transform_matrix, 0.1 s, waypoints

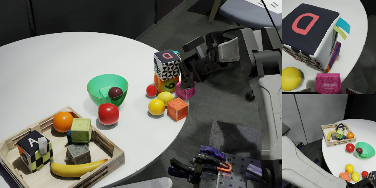R 308 -482 60, 69 -31 -65, -43 -90 -3, 74. Camera 165 562 822, 24 -75 -62, -95 -30 0
matrix: 0.579 -0.429 0.693 0.308 -0.297 -0.903 -0.311 -0.482 0.759 -0.025 -0.650 0.060; gripper: 0.074

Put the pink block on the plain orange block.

matrix: 0.577 -0.419 0.701 0.315 -0.275 -0.908 -0.317 -0.485 0.769 -0.010 -0.639 0.051
